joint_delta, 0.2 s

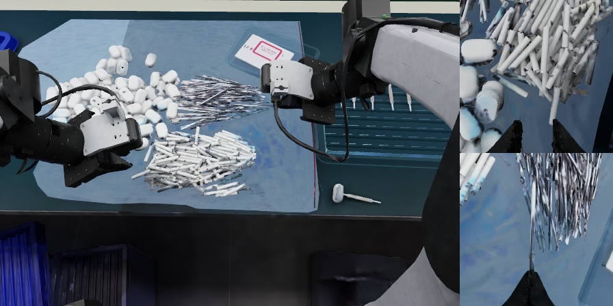R joints -1 107 72 -39 -32 -91, 390 -95 59, 22 52 -83, 97 0 26, 1. L joints 19 91 54 -52 31 91, 276 182 60, 18 -48 -86, -96 -29 -4, 24. Camera 60 -10 557, 42 2 -91, 2 -100 -1

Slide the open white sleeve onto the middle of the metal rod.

R500500500500500500499 L506493490498496504501
